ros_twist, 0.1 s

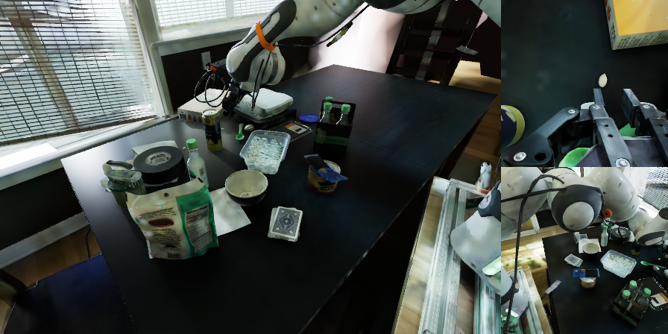R 832 -161 88, 50 8 -87, 14 -99 -1, 25. Camera 192 502 480, 51 -63 -59, -79 -61 -4

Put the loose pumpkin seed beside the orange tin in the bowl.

twist: {linear: {x: 0.041, y: 0.007, z: -0.040}, angular: {x: 0.00, y: 0.00, z: 0.00}}
gripper: {position: 0.026}
